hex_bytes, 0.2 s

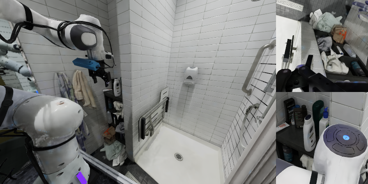R -244 151 554, -9 96 25, -92 -18 34, 88. Camera 544, 0 34 94, 100 0 0

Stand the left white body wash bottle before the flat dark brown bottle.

6AC9E79098B468F840000
